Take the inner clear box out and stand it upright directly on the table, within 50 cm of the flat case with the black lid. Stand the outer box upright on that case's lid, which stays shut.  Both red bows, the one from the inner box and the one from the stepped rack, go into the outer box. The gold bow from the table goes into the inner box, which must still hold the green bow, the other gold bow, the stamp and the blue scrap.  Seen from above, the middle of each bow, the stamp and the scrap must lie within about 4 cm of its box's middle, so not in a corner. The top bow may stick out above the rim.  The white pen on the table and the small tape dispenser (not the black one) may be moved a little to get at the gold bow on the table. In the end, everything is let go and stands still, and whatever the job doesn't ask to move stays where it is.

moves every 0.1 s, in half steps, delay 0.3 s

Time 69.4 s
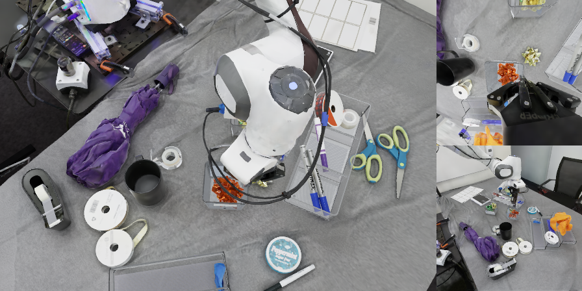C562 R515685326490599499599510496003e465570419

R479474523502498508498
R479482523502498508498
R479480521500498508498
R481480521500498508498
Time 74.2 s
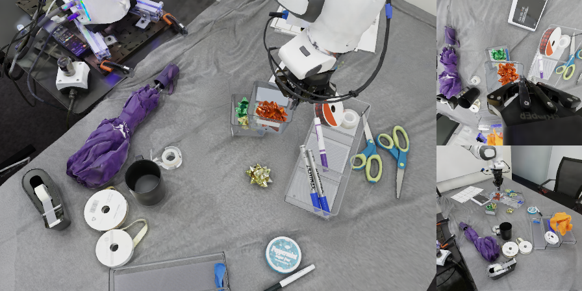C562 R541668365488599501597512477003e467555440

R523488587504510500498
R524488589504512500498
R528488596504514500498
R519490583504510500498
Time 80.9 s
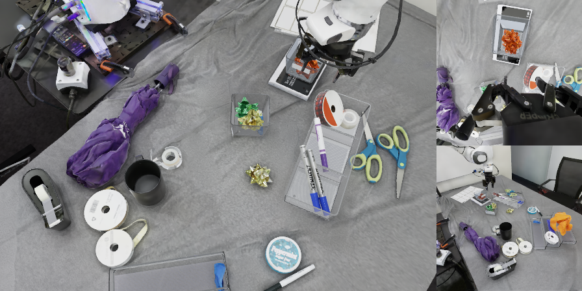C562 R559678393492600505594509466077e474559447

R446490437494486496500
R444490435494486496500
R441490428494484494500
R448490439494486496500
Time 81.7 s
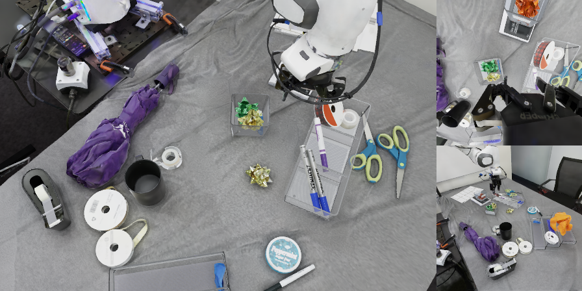C562 R546678372495600503597505478077e469557440

R448492441496486496500
R450494437496484494500
R449496429496482492500
R460498442496484494500
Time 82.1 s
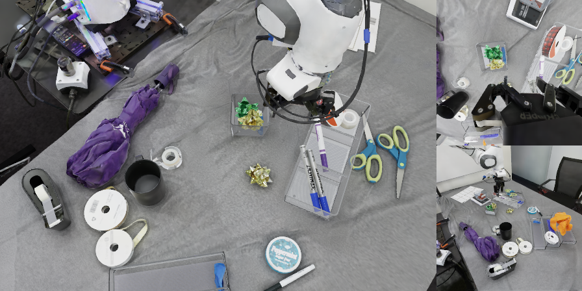C562 R539678362497600502599504485077e467557436

R462504444496490494500
R471510450496494496500
R475514453
R481516455
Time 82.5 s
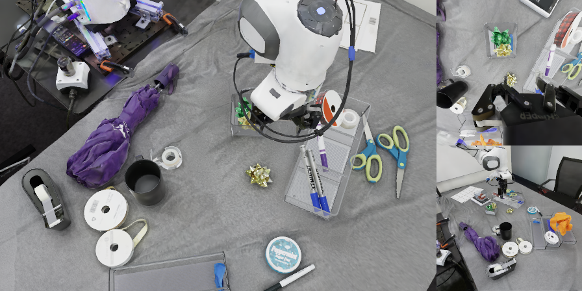C562 R532678352498600502600502492077e465557432

R485516459
R492514464
R496514468
R500512472
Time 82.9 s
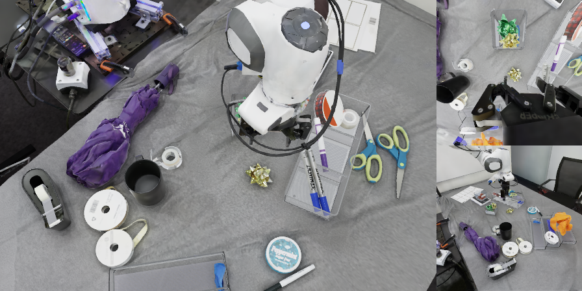C562 R526679346498600501600502494077e463558429

R500512474
R501512476
R499512476
R499510478
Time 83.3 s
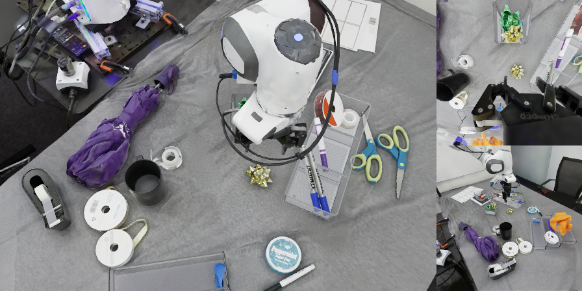C562 R524681342498600501600502494077e463559427

R501508482
R503506486
R505504490
R507502492
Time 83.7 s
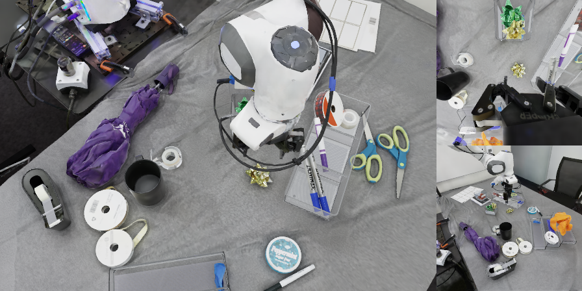C562 R523682340498600501600502494077e463561426

R505502492
R504502494
hold
hold
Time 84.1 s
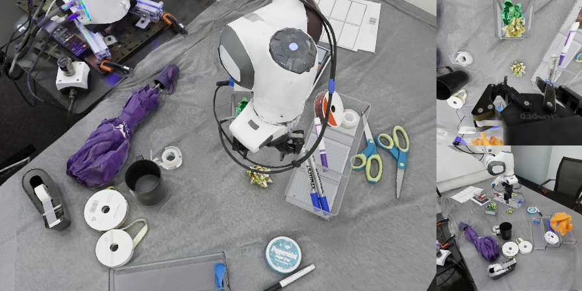C562 R524682339499600500600501495077e463561425

hold
hold
hold
R498512502
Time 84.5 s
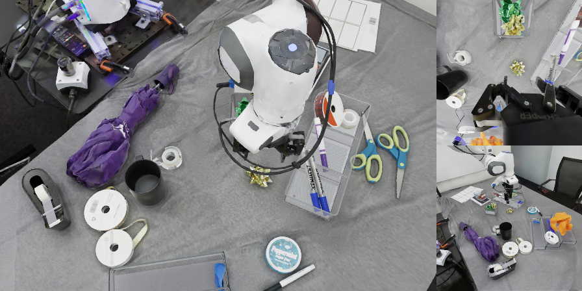C562 R524683338500600500600500495077e463562425

R498524502
R496552502
R496578502
R496574502
R496582502
R498584500
R500578498
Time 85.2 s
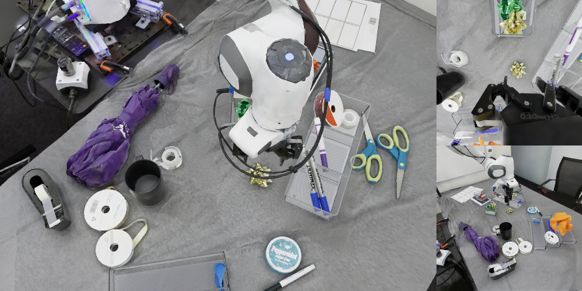C562 R524689338500600500600500494077e465564423

R502574496
R502558496
R504544496
R504524496
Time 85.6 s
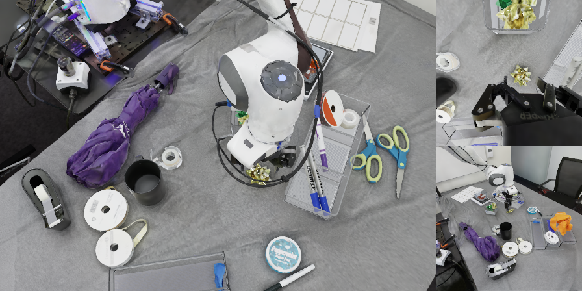C562 R523702339499600500600501494077e467570421

R504508496
R504500496
R502496498
R500496500502500500460
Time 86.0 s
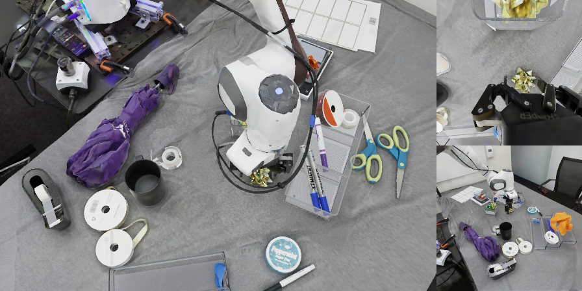C562 R523709339499600500600501494077e469575419

R498500502502500500460
R498500504502500500460
R498500504502500500460
R498500504502500500460
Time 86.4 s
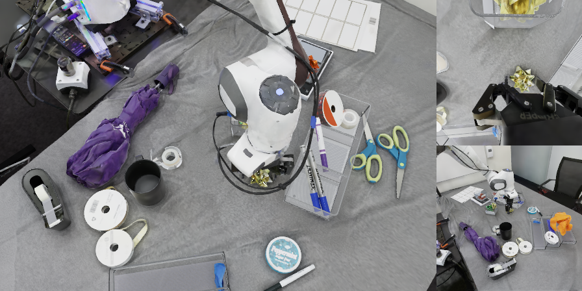C562 R524709338500600499600500494068e469576419

R498500504500500500460
R496500504500500500469
R498500504500500502472
R498500504500500502472
